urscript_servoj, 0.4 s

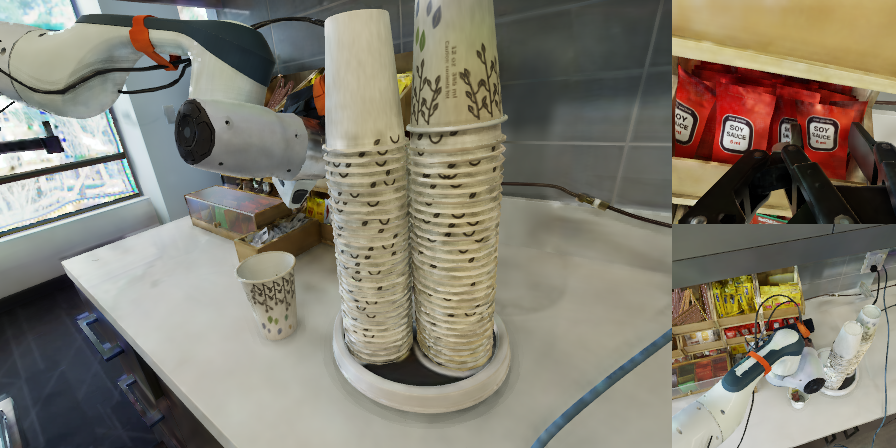R joints -115 -57 92 -127 148 132 66, 691 -179 205, 94 -10 -33, -4 -98 18, 40. Camera 201 -502 341, 67 64 -38, 65 -75 -11
servoj([-2.0092, -1.0004, 1.6029, -2.2251, 2.5851, 2.3024, 1.1566])
rq_move(140)

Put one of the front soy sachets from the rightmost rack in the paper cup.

servoj([-1.9686, -1.0026, 1.5880, -2.3365, 2.7890, 2.1504, 1.0050])
rq_move(168)
